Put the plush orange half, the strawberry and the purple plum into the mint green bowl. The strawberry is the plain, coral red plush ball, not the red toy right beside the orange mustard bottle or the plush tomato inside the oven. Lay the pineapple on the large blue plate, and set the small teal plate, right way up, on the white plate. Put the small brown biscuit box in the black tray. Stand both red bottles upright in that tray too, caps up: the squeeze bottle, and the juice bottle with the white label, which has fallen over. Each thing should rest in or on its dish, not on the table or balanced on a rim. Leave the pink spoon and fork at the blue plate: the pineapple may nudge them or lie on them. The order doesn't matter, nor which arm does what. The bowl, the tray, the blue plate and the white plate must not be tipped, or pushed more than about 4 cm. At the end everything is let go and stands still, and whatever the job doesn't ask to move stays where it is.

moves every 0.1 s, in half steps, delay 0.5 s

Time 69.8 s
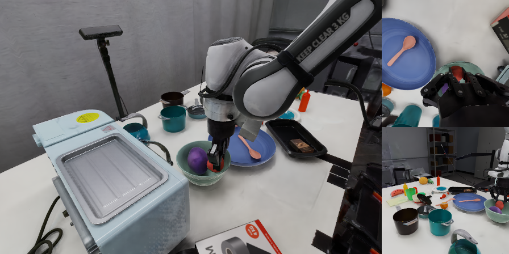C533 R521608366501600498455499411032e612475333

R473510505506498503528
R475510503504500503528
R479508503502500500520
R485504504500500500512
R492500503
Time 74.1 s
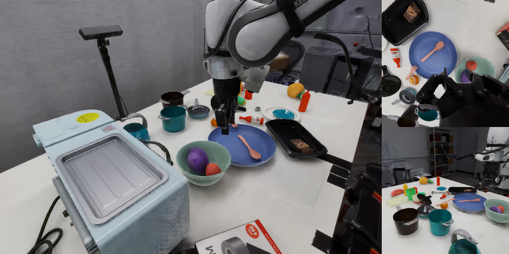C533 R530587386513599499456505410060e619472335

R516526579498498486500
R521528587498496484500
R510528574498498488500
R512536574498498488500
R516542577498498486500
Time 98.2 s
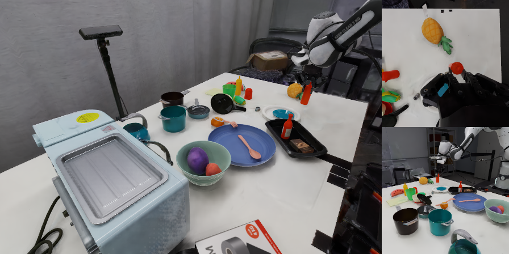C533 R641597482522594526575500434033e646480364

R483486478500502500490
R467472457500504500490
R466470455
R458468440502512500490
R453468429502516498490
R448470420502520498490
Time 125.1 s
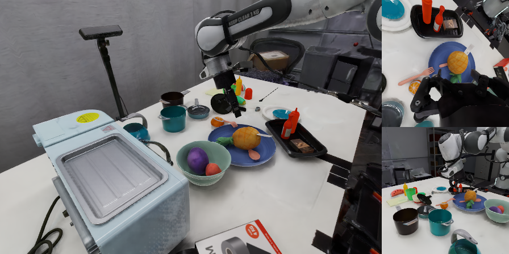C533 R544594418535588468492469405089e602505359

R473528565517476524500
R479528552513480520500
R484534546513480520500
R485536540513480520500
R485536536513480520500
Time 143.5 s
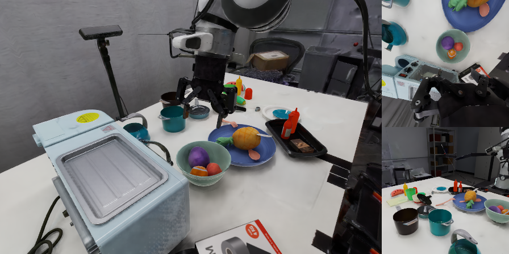C533 R507570363486598484589505456089e622469331

hold
hold
hold
hold
hold
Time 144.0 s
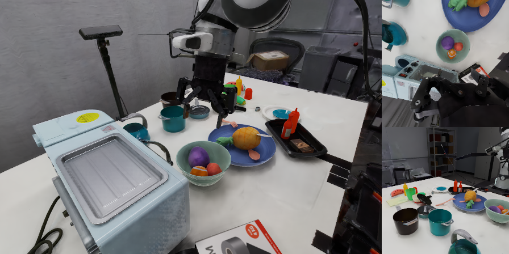C533 R507570363486598484589505456089e622469331

done
